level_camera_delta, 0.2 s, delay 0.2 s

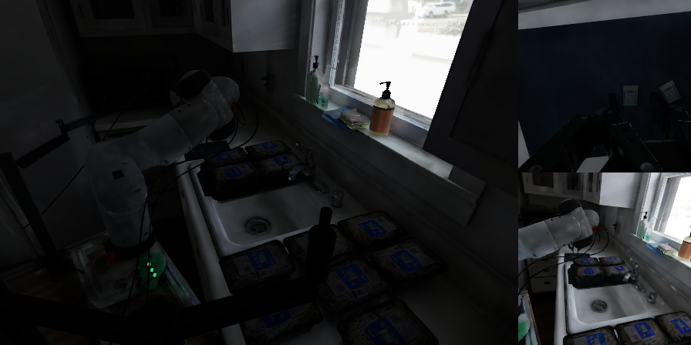R -283 621 1277, 1 100 0, -97 1 -22, 36. Camera 673, 0 53 85, 100 0 0

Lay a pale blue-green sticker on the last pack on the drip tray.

R496521506499501502501
